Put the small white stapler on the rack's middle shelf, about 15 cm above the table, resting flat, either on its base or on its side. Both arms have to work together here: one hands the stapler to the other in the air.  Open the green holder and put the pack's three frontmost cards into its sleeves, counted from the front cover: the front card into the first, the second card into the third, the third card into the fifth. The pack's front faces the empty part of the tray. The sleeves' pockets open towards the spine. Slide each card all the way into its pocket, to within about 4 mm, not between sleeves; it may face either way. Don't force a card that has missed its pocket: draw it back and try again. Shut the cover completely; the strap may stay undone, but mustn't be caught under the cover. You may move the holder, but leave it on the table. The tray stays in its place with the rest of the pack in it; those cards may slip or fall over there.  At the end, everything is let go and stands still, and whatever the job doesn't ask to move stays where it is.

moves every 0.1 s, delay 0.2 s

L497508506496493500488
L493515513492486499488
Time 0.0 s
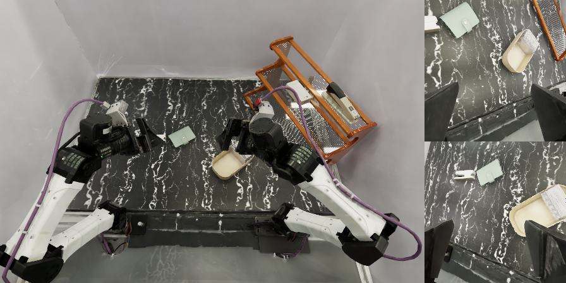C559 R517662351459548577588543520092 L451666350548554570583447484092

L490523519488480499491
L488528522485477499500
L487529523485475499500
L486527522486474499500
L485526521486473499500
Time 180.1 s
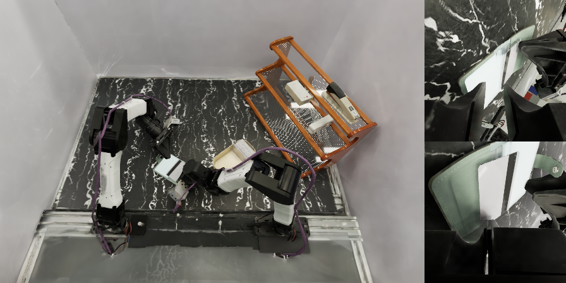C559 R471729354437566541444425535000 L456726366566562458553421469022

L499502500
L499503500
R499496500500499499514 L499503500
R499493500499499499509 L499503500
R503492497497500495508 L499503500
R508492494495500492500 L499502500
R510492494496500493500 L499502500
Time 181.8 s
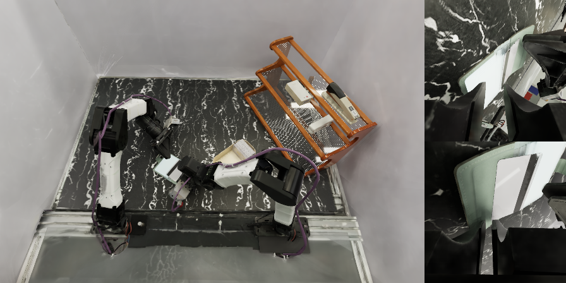C559 R474730352449580533431439540009 L456726366566562458553421469022

R502499496 L499502500
R502499496 L499502500
R502499496 L499503500
R502499497 L499503500
R502499497 L499503500
R502499498 L499503500
R502500498 L499503500
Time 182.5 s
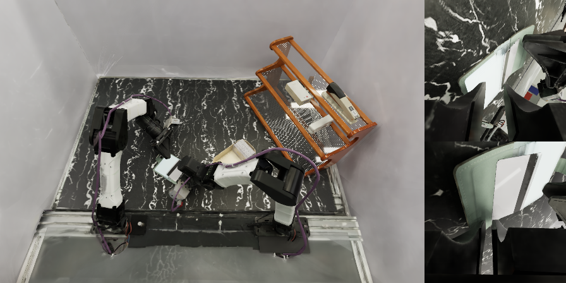C559 R474729352449580533432440542009 L456726366566562458553421469022

L499502500
L499502500
L499503500
L499503500
L499503500
R499501502 L499502500
R496501503 L499502500
R494501504 L499503500
R492501505 L499503500
R490502506 L499502500
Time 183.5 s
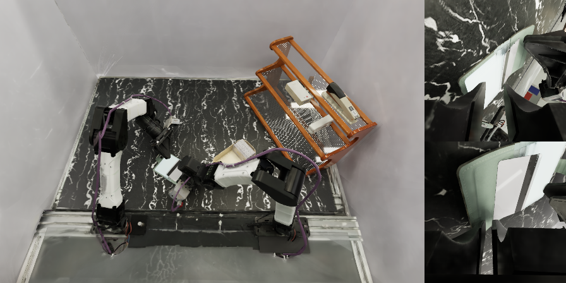C559 R474729351449580532432440543009 L456726366566562458553421469022

R488502507 L499503500
R488504507 L499503500
R489505507 L499503500
R489504507 L499502500
R489503508 L499503500
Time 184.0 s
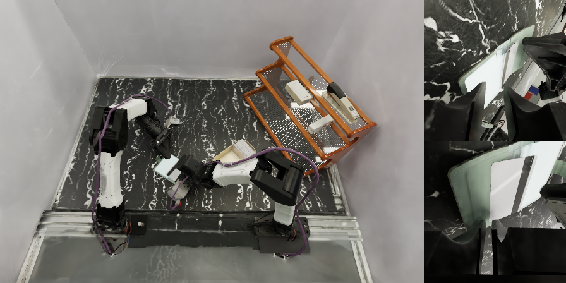C559 R473729352450581531432441543009 L456726366566562458553421469022

R489503508 L499503500
R490503508 L499502500
R490503509 L499502500
R490503509 L499503500
R491503509 L499503500
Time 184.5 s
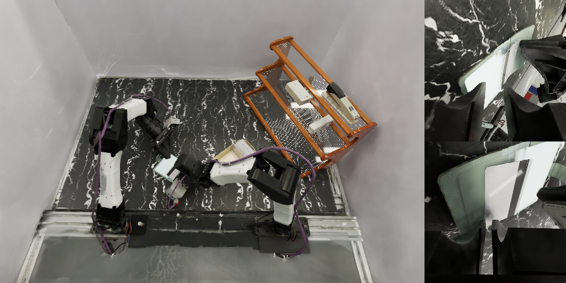C559 R471729352450581531432441543009 L456726366566562458553421469022

R493504508 L499502500
R495504507 L499502500
R495504507 L499503500
R495503506 L499503500
R496502505 L499502500
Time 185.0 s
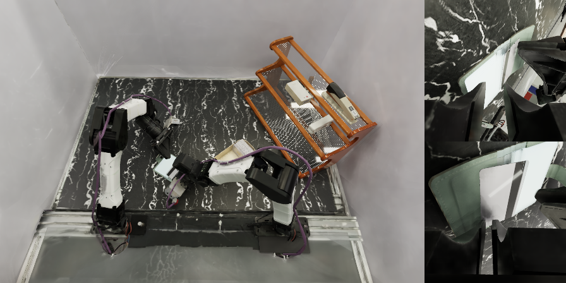C559 R470730354450581531432441543009 L456726366566562458553421469022

R498502503 L499503500
R499502502 L499502500
R500502500 L499502500
R501502500 L499503500
R502502499 L499503500
